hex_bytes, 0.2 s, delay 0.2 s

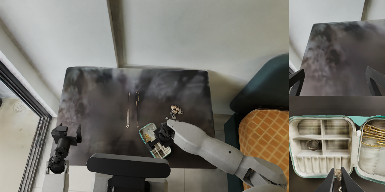R 106 1219 326, -9 99 -5, -57 -1 82, 10. L -353 1116 376, 5 34 94, 100 4 -7, 89. Camera 1276, 1 90 44, 100 -1 0

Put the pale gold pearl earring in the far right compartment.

8477F3813800800800FFF800800800800800800029
